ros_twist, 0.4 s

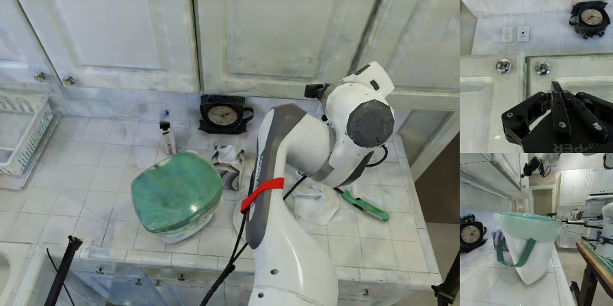R 695 -92 565, 82 6 -57, -6 100 2, 0. Camera 62 32 1136, 57 10 -81, 18 -98 0

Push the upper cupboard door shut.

twist: {linear: {x: 0.032, y: 0.002, z: 0.000}, angular: {x: -0.01, y: 0.00, z: 0.01}}
gripper: {position: 0.000}
